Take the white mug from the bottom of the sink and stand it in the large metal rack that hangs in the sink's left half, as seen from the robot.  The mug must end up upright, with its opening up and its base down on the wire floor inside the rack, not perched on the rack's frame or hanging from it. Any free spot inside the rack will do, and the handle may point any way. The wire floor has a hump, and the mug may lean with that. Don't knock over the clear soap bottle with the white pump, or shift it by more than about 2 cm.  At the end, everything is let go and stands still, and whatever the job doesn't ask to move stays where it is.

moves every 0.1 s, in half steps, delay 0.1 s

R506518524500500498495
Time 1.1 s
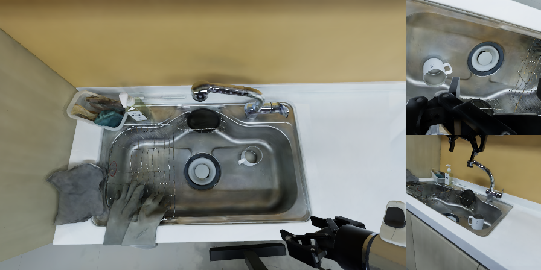C575 R558618224472595509407475471089e590538099

R509536547498500494495
R509536549
R515546567497498492495
R519548579499498492495
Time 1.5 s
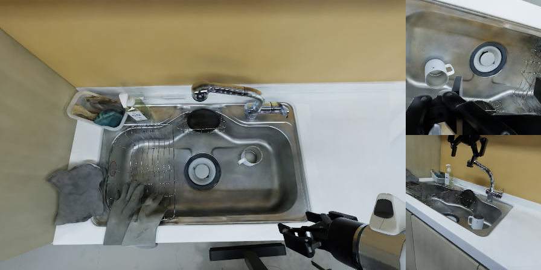C575 R558622227473596508407476472083e589538103

R522552589499496490500
R524556595499496490494
R525558599499496490494
R525558599499496490500
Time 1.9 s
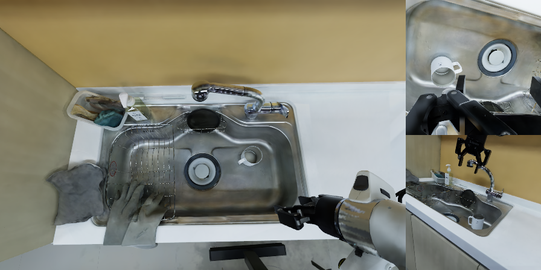C575 R560630236476597507406479473074e587539115

R527558598499496490495
R527556598499496488495
R525556599499496488500
R525558599499494488495
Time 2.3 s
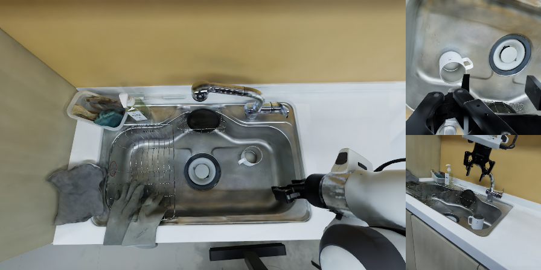C575 R563640249481598506405483472067e584542130

R523560599499494490495
R525560597499496490500
R524564595499496490494
R524566593499496490494
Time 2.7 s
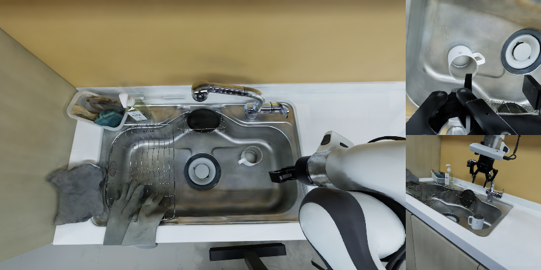C575 R565648259484599504405486472061e582547141

R524568591499496490500
R522574587499494488495
R522578585499494488495
R520580581499494488500
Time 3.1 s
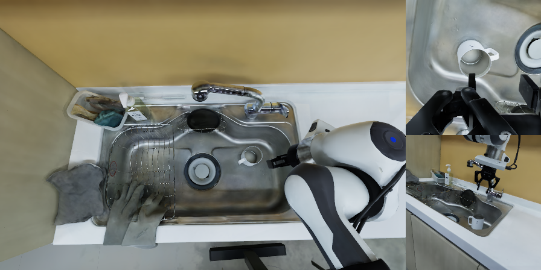C575 R567658269488599503405490471053e580554153

R519584575499496490500
R519588569499496490500
R518588565499496490500
R518592559499496488500
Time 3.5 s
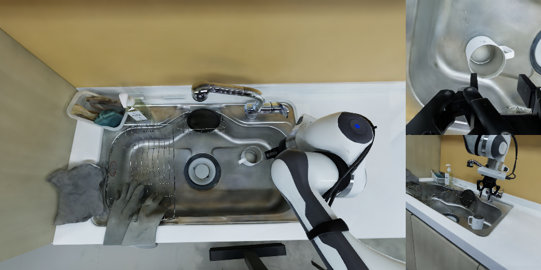C575 R569670276492600501405493470051e578563163

R516590553499496490500
R513586545501498490500
R513564537501498492500
R510554531501498492500
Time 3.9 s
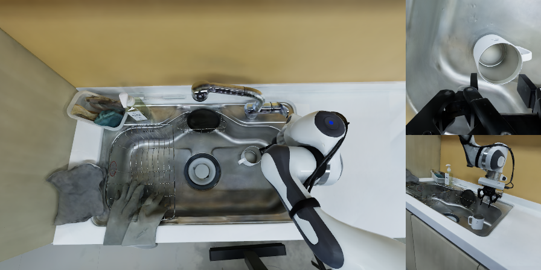C575 R570684281496600500405496469051e577571170

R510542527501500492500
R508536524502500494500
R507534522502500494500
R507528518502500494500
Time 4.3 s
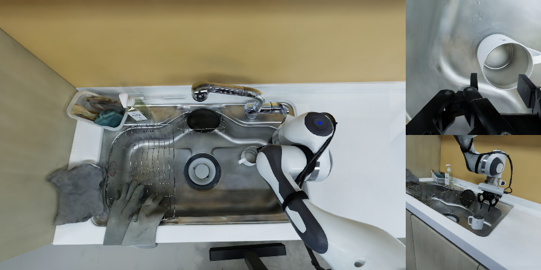C575 R570690283498600499405497468051e577576173

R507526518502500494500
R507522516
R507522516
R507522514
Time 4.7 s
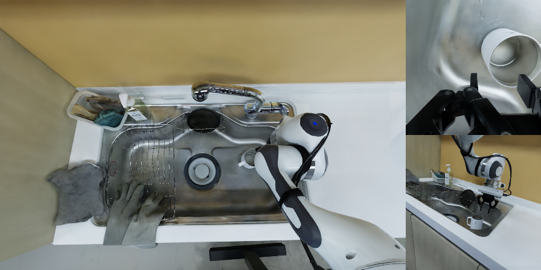C575 R570694283498600499405498468051e576579175

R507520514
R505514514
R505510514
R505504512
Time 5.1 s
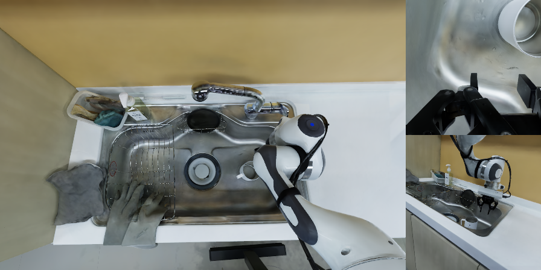C575 R571696284499600499405498468051e576580176

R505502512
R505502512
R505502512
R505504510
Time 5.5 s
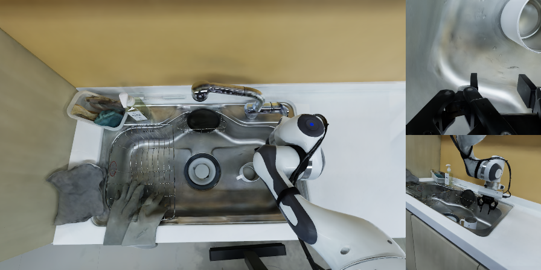C575 R571696284499600499405499468051e576580176

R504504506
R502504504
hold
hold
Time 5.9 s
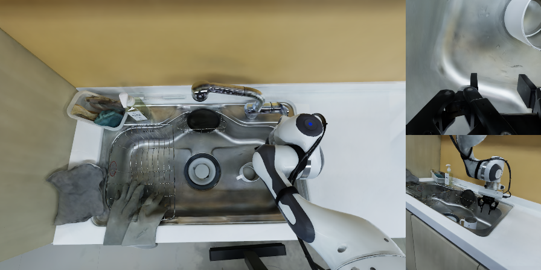C575 R571697285500600500405500468051e576581176

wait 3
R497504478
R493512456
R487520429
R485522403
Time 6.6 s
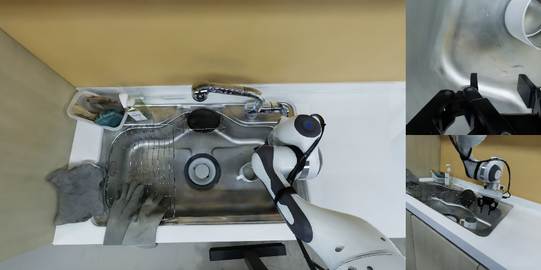C575 R571699284501600500405501468051e575581176

R488510413
R490512406
R492518404
R494534414
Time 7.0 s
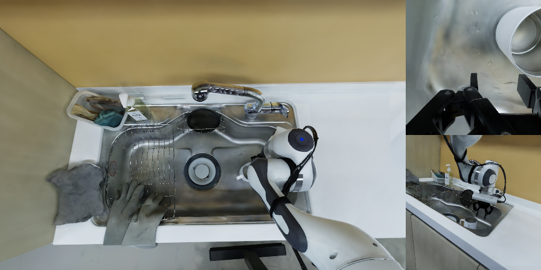C575 R569704276501600500405501468051e574578174

R495548428
R494546448
R494540464
R492530476
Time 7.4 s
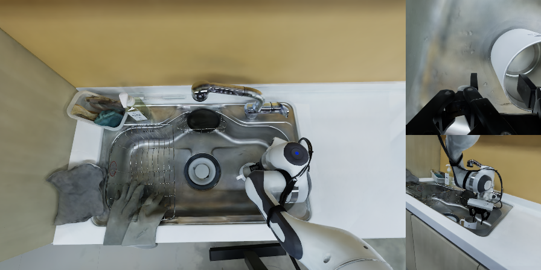C575 R569711268502600500405502468051e573576173

R491526485
R491516487500502504460
R489508487500502506460
R489502489500502506460
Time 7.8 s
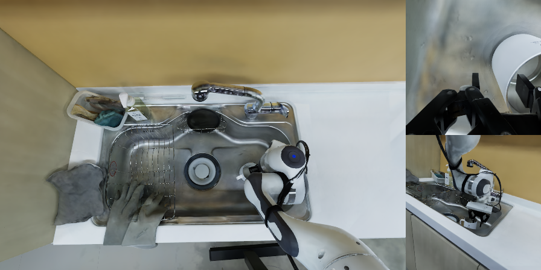C575 R569715267503600500405502468043e573578174

R489500489500502506463
R489500487500502506472
R489500487498502506482
R491498487498502504491
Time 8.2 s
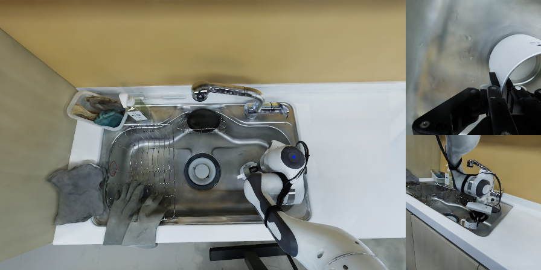C575 R569715267502600500405502468008e573578174

R495498488498500504494
R497498488498500504494
R497498488498500504494
R497498488
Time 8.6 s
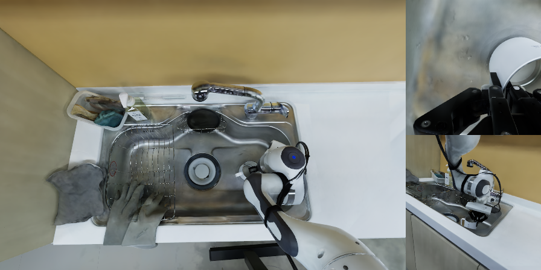C575 R568715267501600500405501469007e573578174

R497498490
R500498494
hold
R502482500
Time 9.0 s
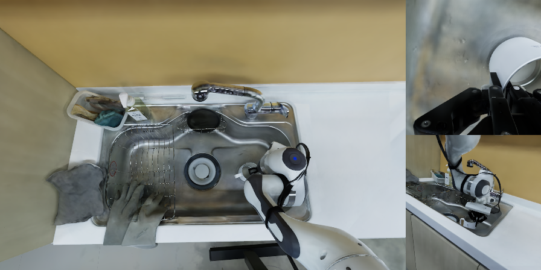C575 R568716266500600500405500469007e573577173

R502466502
R498438502
R494414502
R484386501
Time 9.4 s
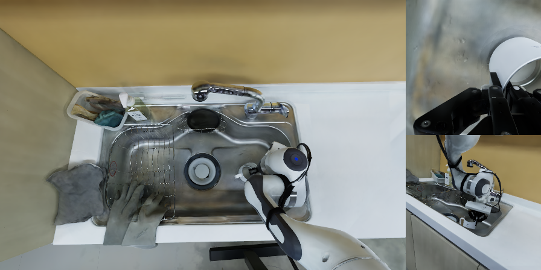C575 R568713266499600500405499469007e574575172

R474370496
R457366491
R447368488
R461406487498502494494
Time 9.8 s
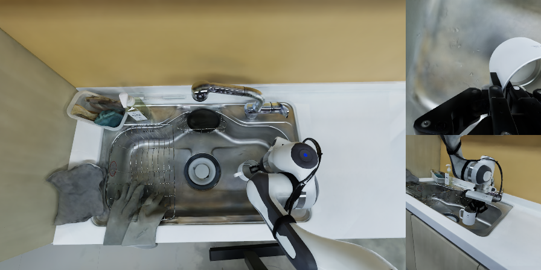C575 R563697266497600501406497467007e574568167

R481442489497504492494
R502474494497504490494
R514490497497504490494
R516494501497504490494
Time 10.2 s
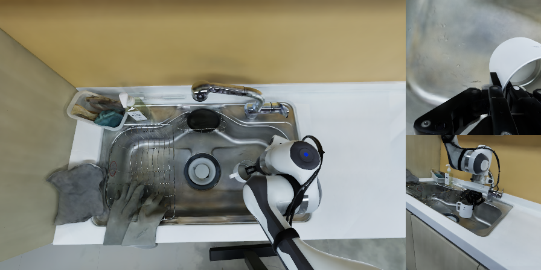C575 R557689264496600501406497467007e573563162

R514490505499504492494
R509488507500504494494
R503488508
R499490508
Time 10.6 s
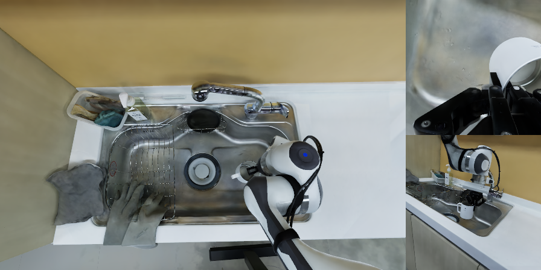C575 R559689264499600500405499468007e573563162

R498492506
R498498504
hold
hold
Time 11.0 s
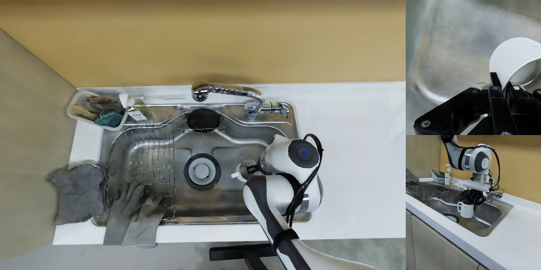C575 R559687265500600500405500469007e572563162

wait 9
R476486496500510500494
R449470489500520500494
R414448480500534500494
R388428472500542500494
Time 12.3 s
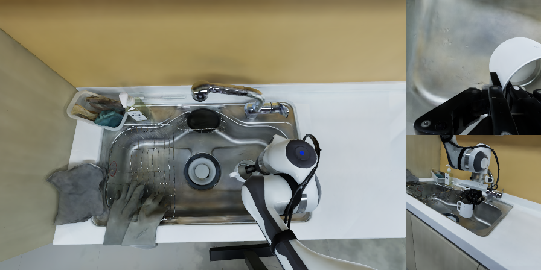C575 R555686264500600500403500476007e570562161

R388422468500542498494
R400422469500540498494
R418430471500538498494
R426440475502536498494
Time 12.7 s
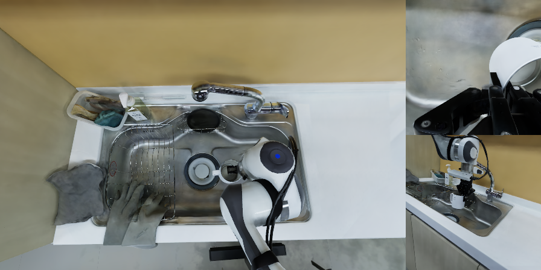C575 R538678260500600499400500494007e566560156

R428446477502536498494
R424448475500536498494
R418452475500536498494
R416454478500534500494
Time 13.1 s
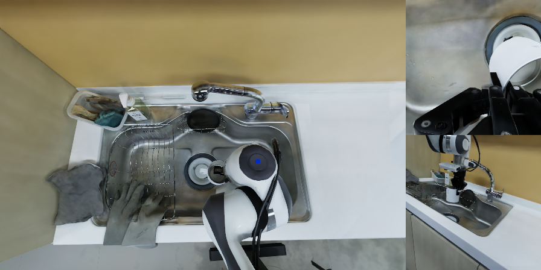C575 R526671257500600500401500512007e563558153

R414456478500534500494
R441466486500526498494
R439470486500526498494
R435474486502528498494
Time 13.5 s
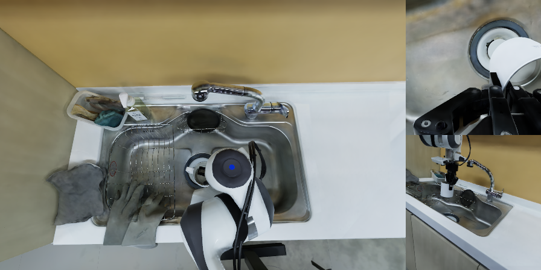C575 R514666254500600499404500527007e559558151

R421476485502532498494
R435482490502524498494
R429488491500524498494
R425492493500526498494
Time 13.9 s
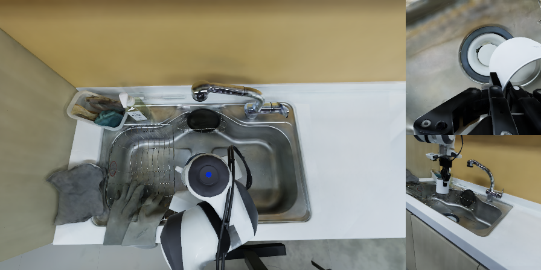C575 R503663250499600500408500540007e556558149

R415494494500530498494
R430496499502524498494
R424500497502524498494
R420500497500528498494
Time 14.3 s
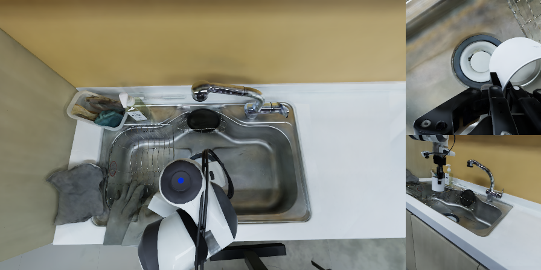C575 R493661248500600500414500551007e552560149

R410500496500530498494
R424500499500524500494
R418502498500526500494
R414504498500528500494
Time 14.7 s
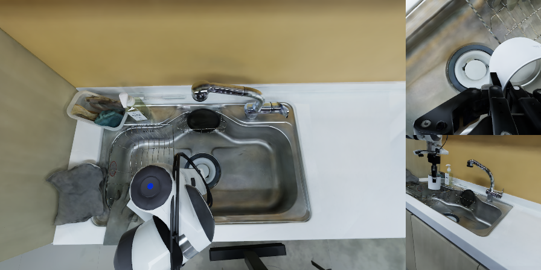C575 R482661246501600500421500561007e547564150

R403504495500532500494
R418504498500524502494
R418520498500522502494
R418534498498522502494
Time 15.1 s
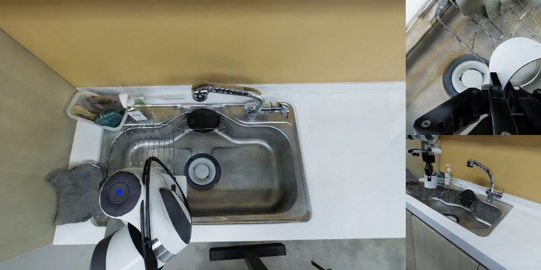C575 R471662244501600501430500571007e542569150

R416546498498522502494
R430568501498516502494
R446586504500510502494
R464594506500506502494
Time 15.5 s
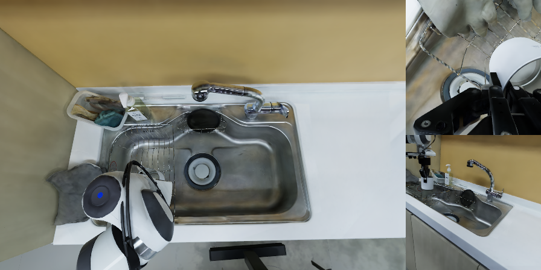C575 R461668242502600500436501577007e537576152

R475598512500504504494
R479596513502504506494
R479586513502504506494
R481564513503504508494
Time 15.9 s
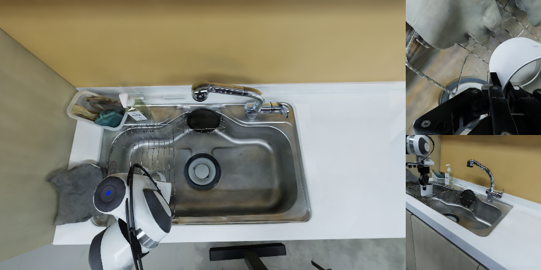C575 R460683242504600499437503577007e533582154

R481552511503502508494
R481544511503502508494
R481538509503502508494
R481536509501502508494
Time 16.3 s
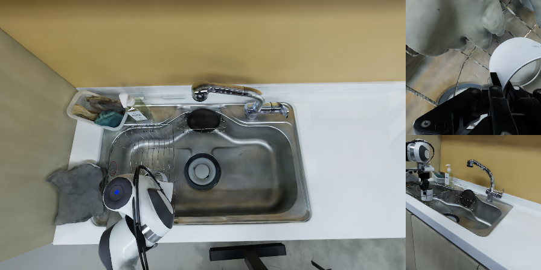C575 R460691242504600499437503578007e532586155

R483532509501502508494
R483528509501502508494
R483524509503502508494
R483524509503502508494
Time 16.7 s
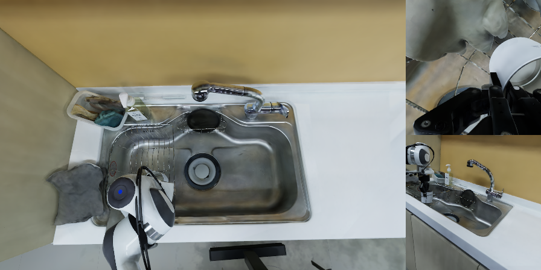C575 R460696242504600499437503578007e531588156

R483524509501502508494
R483522509501502508494
R483516509501502508494
R483512509501502508494
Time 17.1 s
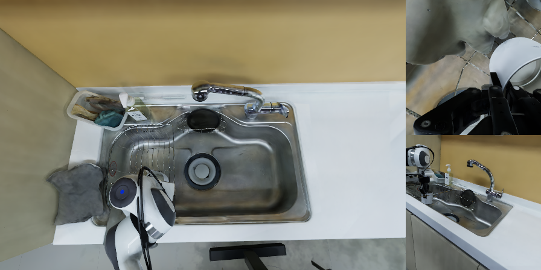C575 R460698242504600499437503578007e530590156

R483510509501502508494
R483510509501502508494
R487510509500502506494
R490510507
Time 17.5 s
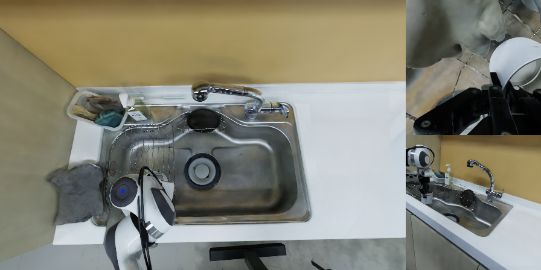C575 R459698243502600499438502578007e530590157

R494508504
R498506502
R500506500
R502506500
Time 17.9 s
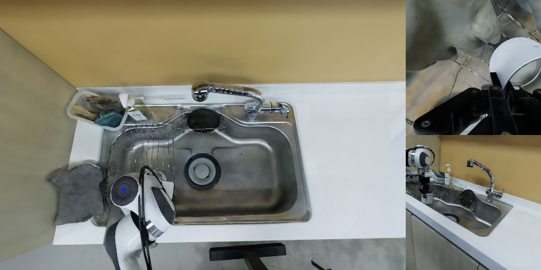C575 R458699243500600500438501579007e530591157

R502506500
R502506500500498500527
R502506500500498500528
R502506500500498500526
R502500496500498500517
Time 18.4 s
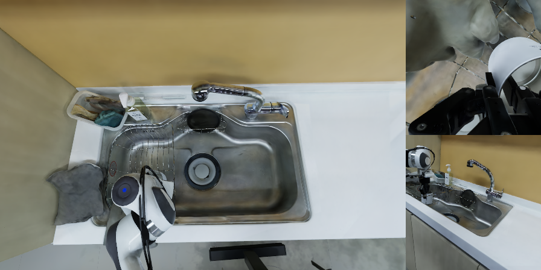C575 R457700244500600500438500579022e530592157

R502494496500498500507
R500488494
R502490494
R504490494
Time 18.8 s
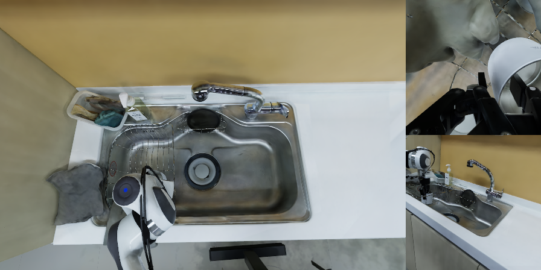C575 R457700244500600500438500578034e530592157

R506492494
R506492494
R506494494
R508498493
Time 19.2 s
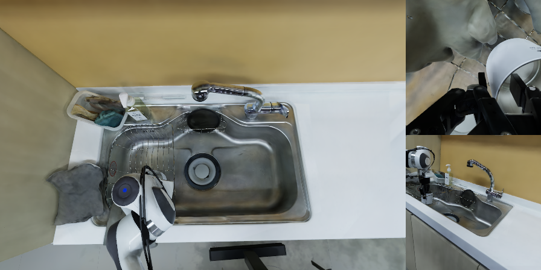C575 R457699244499600501438499578034e530592157

R507480491
R508462493
R507430491
R509404489
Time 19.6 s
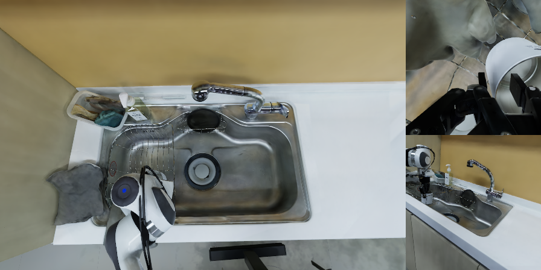C575 R457697244499600501438499578034e531590157

R519386481
R528376474
R541376461498500494500
R551380450500500494500
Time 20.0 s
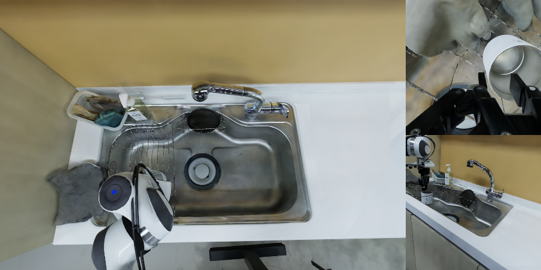C575 R457680243497600500438498578034e534581154

R543420459500500494500
R536456469499500492500
R527488480499500492500
R520508493501500492500
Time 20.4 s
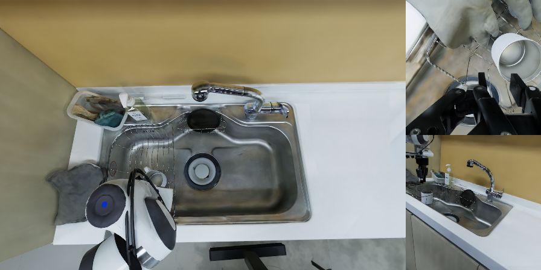C575 R461667238497600499438499578034e538571149

R514512499502500494500
R510508503502500494500
R504502506
R500498506
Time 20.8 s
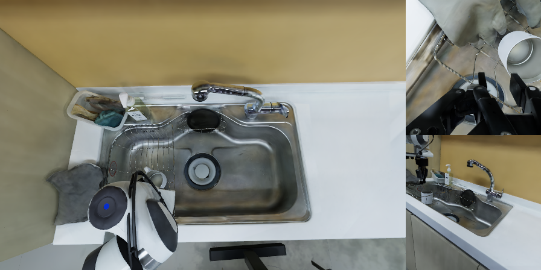C575 R463668237500600499437501578034e538570148

R498498504
hold
hold
hold
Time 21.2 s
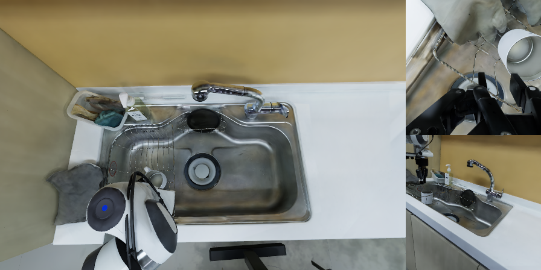C575 R463668237500600500437501578034e538570148

R496500502
R496500504
R496500504
R496502504
R498504504
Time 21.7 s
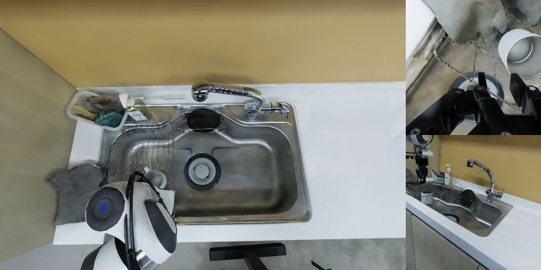C575 R463667237501600500437501578034e538570148

R498504502
hold
hold
hold
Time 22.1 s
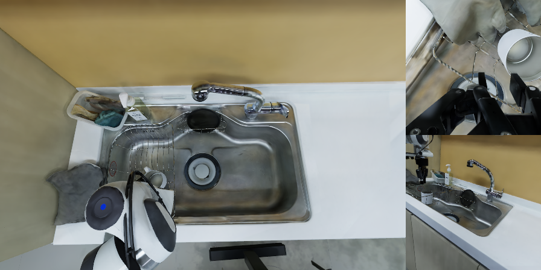C575 R463668237501600500437501578034e538571148

hold
hold
hold
hold
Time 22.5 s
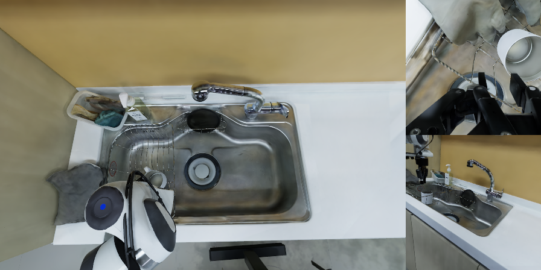C575 R463668238501600500437501578034e538571148

hold
hold
hold
hold
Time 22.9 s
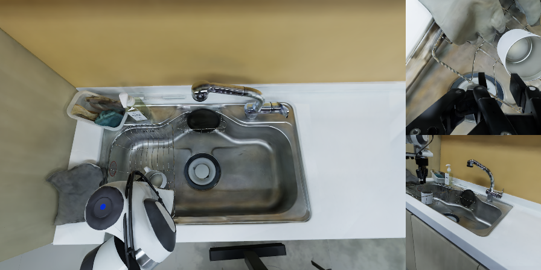C575 R463668238501600500438501578034e538571148

hold
hold
hold
hold
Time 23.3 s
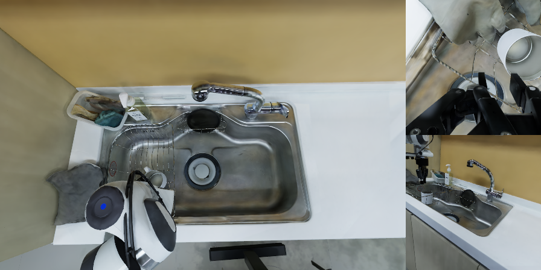C575 R463668238501600500438501578034e538571148

done
